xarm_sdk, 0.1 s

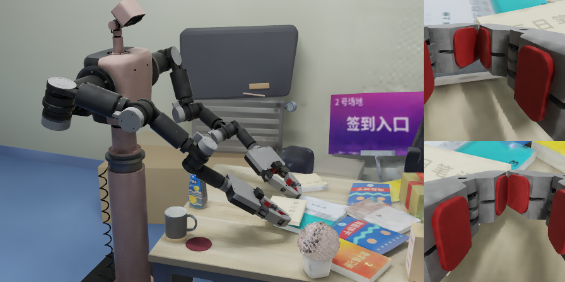R 708 -112 62, 71 43 -56, 46 -88 -9, 12. L 705 81 52, 75 -45 -49, -47 -88 9, 11. Camera 993 -1679 931, -32 88 -34, 94 34 0
right.set_servo_cartesian([708.0, -112.1, 62.2, -170.7, -55.4, 19.8])
right.set_gripper_position(94)
left.set_servo_cartesian([705.4, 80.8, 52.5, 169.4, -60.3, -19.0])
left.set_gripper_position(88)

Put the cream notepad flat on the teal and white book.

right.set_servo_cartesian([719.5, -104.1, 60.5, -170.4, -55.4, 19.6])
right.set_gripper_position(95)
left.set_servo_cartesian([716.9, 84.0, 51.7, 168.6, -60.5, -18.2])
left.set_gripper_position(93)
